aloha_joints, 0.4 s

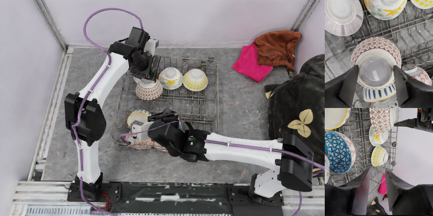R joints 72 90 66 -15 41 -48, 245 35 214, 80 37 -48, 52 -4 85, 28. L joints -22 117 112 -57 7 -3, 435 111 175, 40 -30 -87, -37 -92 14, 59. Camera -143 26 978, 48 2 -88, 2 -100 -2
[-0.380, 2.044, 1.959, -0.988, 0.126, -0.060, 0.69, 1.254, 1.566, 1.145, -0.254, 0.720, -0.835, 0.33]

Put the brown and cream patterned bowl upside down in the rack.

[-0.369, 2.069, 1.952, -0.954, 0.092, -0.026, 0.22, 1.229, 1.692, 1.241, -0.473, 0.690, -0.615, 0.33]
